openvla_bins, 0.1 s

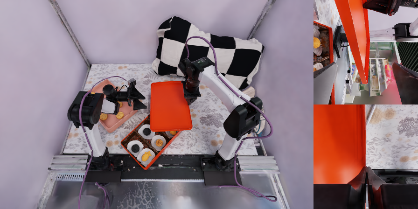R 170 -13 777, 2 41 91, 100 -3 -1, 2. L -69 -15 794, 100 -1 -2, -2 -52 -85, 88. Camera 857, -2 -51 -86

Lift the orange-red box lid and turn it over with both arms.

121 129 131 129 127 127 0 128 128 128 128 128 128 254
